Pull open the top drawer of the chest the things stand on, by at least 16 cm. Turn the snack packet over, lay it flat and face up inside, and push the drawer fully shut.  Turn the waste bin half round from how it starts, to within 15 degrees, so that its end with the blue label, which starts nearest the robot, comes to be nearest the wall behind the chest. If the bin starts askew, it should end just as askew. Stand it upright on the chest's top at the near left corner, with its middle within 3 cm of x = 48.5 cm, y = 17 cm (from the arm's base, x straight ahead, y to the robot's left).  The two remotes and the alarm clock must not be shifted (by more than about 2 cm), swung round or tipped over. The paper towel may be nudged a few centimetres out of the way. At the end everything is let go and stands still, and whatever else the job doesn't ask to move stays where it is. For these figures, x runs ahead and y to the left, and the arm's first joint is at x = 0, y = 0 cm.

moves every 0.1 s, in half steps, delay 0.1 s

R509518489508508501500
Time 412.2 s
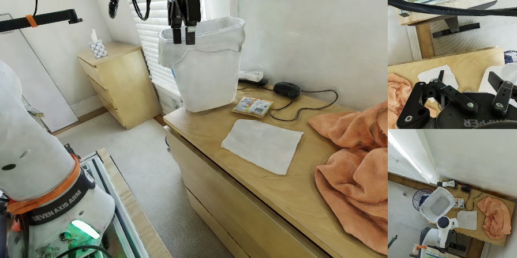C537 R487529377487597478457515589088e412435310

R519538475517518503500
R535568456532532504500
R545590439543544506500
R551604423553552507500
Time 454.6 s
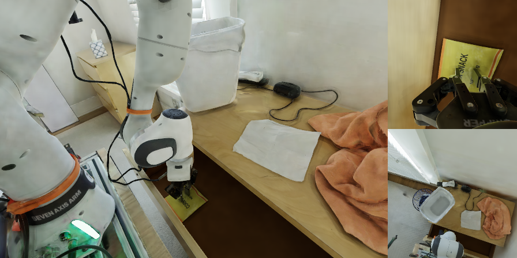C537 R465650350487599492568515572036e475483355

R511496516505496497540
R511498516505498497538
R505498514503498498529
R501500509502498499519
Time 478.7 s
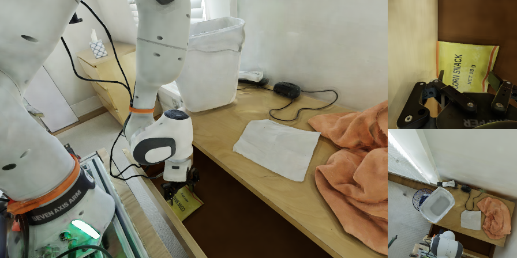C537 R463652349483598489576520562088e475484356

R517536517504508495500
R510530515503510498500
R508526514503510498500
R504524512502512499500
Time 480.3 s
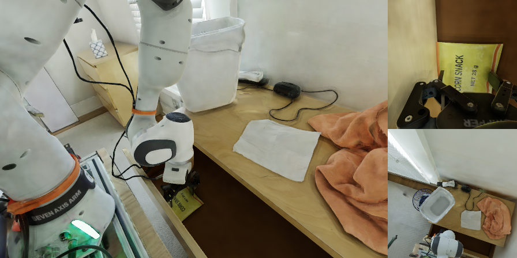C537 R462653348482598487579522557088e476485357

R479510498498506504500
R479510498498506504500
R479510498498506504500
R479512498498506504500
R479512498498506504500
R479512498498506504500
R479512498498506504500
R481508501500506503500
R485504503
R490498507502504499500
R495494511505504497500
R503492515507504493500
R511492519511504488500
R520498522514506485500
R526504526515508483500
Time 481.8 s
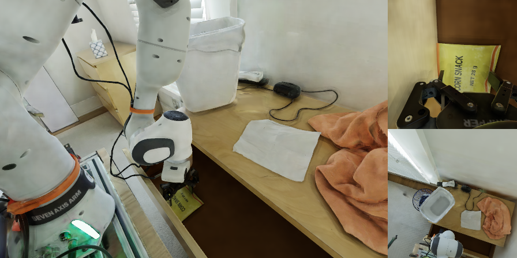C537 R462652349485598489579519558088e475485356

R528508527516508484500
R531514530516508484500
R527520528512508486500
R522526524512508489500
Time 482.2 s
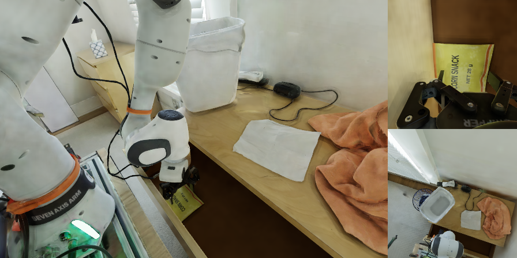C537 R464651350489599493580513558088e476485355

R518534522510508490500
R515540521510508493500
R516546523510508493500
R520550525510508493500
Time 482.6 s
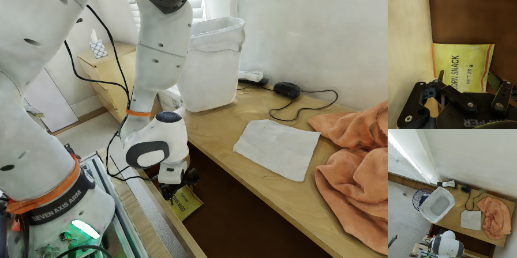C537 R464652349490599493581512558088e477487356

R521548527511508492500
R521546527511508492500
R520542525511508492500
R520542525509506491500
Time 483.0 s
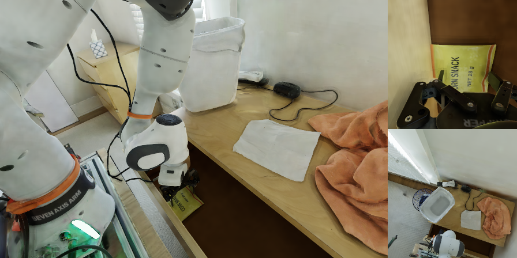C537 R463653349490599493582512557088e478489355

R520542525509506491500e518554502
R520542525509506491500
R520542525509506491500
R520542525509506491500
R520542525509506491500
R520542525509506491500
R520542525509506491500
R520542525509506491500
R520542525509506491500
R520542525509506491500
R520532522508504494500
R520524522507502495500
R518510519503498500500
R517496517501494504500
R517486515499492506500
R518478512499490506500
